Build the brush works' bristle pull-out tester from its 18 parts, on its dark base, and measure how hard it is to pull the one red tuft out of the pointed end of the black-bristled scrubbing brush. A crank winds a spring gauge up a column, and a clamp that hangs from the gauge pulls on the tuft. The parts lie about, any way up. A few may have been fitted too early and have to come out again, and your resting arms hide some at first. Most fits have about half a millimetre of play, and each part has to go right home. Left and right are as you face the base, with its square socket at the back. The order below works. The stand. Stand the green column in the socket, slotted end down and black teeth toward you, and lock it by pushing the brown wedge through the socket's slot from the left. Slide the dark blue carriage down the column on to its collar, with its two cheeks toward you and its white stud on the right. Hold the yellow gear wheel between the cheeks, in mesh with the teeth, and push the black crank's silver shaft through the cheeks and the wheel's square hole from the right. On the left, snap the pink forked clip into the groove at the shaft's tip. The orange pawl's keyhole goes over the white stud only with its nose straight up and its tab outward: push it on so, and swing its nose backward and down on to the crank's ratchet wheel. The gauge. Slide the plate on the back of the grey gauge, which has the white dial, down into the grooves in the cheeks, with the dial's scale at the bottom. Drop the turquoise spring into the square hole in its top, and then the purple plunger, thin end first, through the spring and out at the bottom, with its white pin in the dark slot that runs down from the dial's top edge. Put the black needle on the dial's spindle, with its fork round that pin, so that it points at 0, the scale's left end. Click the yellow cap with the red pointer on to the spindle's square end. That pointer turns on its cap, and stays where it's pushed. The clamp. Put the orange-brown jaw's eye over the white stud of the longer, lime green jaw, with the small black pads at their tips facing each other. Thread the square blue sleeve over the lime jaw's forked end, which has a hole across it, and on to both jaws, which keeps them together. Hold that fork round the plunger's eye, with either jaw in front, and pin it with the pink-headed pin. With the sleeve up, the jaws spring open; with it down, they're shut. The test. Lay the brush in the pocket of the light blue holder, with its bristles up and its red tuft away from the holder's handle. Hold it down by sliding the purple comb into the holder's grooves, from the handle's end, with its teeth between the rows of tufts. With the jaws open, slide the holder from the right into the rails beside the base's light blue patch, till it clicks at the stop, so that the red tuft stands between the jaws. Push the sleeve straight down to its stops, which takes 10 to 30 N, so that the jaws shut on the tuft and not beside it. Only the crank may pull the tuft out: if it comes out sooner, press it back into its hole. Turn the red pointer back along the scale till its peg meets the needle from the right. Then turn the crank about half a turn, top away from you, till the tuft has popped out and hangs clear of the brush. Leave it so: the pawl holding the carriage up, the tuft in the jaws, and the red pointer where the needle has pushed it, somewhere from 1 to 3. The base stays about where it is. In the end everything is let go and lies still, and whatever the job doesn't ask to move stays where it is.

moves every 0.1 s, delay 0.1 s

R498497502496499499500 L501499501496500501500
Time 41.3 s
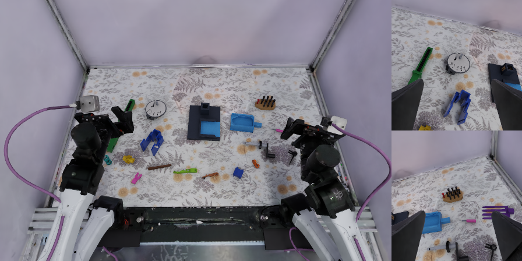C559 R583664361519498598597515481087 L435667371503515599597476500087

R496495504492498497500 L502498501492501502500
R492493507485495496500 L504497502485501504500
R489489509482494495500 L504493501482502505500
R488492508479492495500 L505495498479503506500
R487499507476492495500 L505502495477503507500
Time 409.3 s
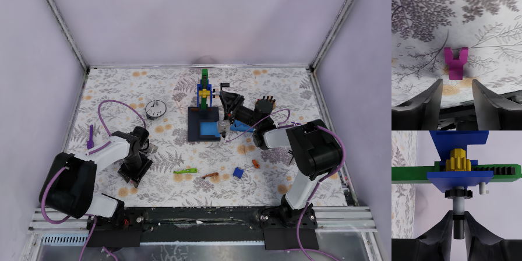C559 R521692406414503551498400502016 L439738337498600496588500452038

L504504508503500499500
L504503508503500499500
L503501508504500499500
L503501507503500499500
L503501506503500499500
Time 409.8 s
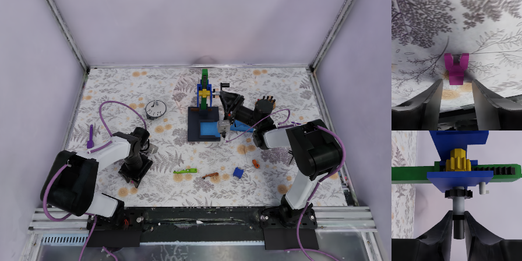C559 R521692406414503551498400502016 L439739338498600496588500452038

L503500506503500499500
L502500505
L502500504
L501500503
L501500503
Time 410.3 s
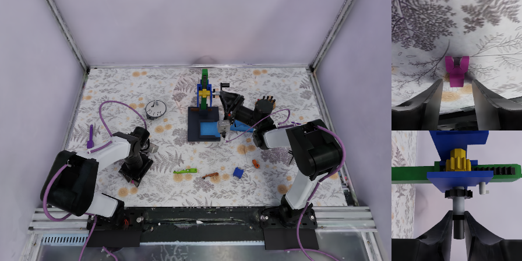C559 R521692406414503551498400502016 L439739339498600498588500452038

L501500502
L501500503
L501500503
L501500503
L501500502
L501500502
L501500502
L501500502
L501500502
L501500502
L501500502
L501500502501500500470
L500500502501500500470
L500500501500500500479
L498500499499500501494
L499500499499500501494
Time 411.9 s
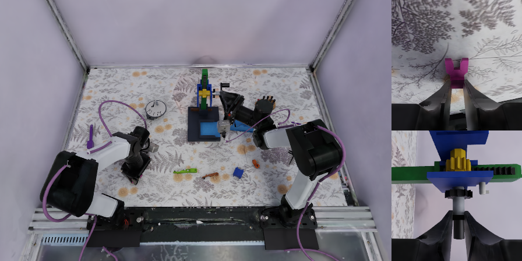C559 R521692406414503551498400502016 L440739339500600499588500452015

L499500499499500501494
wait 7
L499496499
L500492500500500500490
L500482500
L500472500
L501463499499494499490
L501459495499488500490
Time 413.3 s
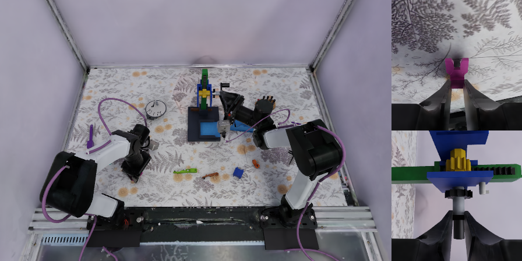C559 R521692406414503551498400502016 L441736342500600501588500452015

L500464490497481500490
L499469487496476500490
L498474486495472500490
L499477487496470500490
L500479489497470500490
